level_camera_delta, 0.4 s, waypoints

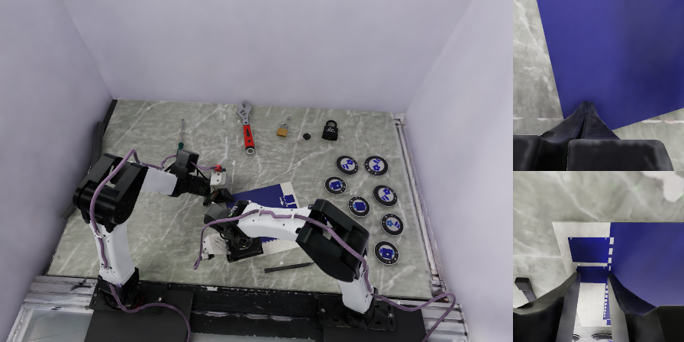R 3 905 295, 1 100 1, -26 0 97, 28. L -75 900 458, 92 40 -4, -4 1 -100, 0. Camera 920, 1 85 53, 100 -1 0

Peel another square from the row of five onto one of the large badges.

R512451526510499515472 L488521495494496509500
